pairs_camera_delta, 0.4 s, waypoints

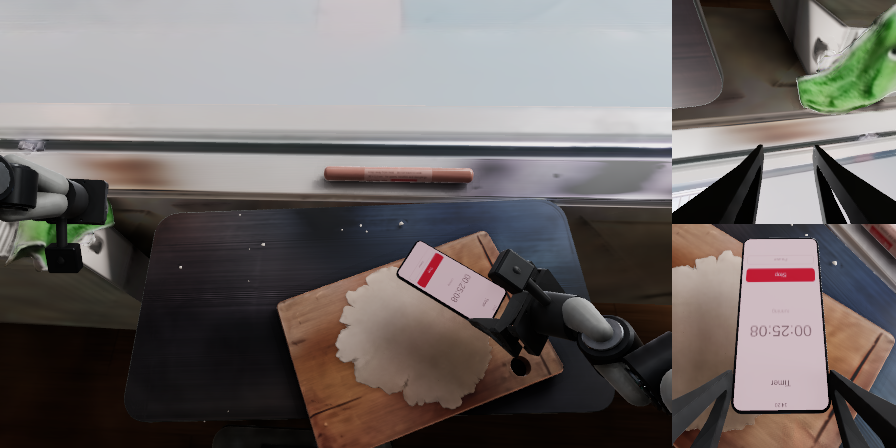R 230 118 661, -52 0 86, 57 -75 35, 75. L -417 -28 747, -16 9 98, -99 -3 -16, 38. Camera 750, -5 -45 -89

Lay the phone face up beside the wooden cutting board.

R: position x=+118 y=+12 z=+3 rotation rx=+1.1 ry=+12.3 rz=+24.2 grip=-41 | L: position x=-73 y=-23 z=+57 rotation rx=+3.3 ry=-8.2 rz=-13.9 grip=-11
